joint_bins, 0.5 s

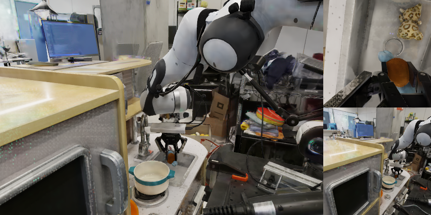R joints -8 79 -32 -69 44 130 26, 584 -343 23, -8 6 -99, 97 25 -6, 35. Camera 240 406 515, 44 -84 -31, -89 -46 0

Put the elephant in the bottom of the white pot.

143 78 123 82 109 135 60 0
